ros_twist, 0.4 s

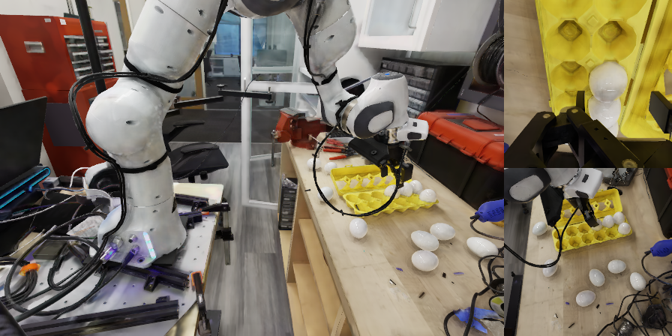R 689 191 86, 36 11 -93, -24 97 2, 64. Camera 226 -481 478, 2 88 -47, 100 -1 2

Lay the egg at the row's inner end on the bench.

twist: {linear: {x: -0.003, y: -0.002, z: -0.036}, angular: {x: 0.01, y: -0.01, z: 0.00}}
gripper: {position: 0.064}
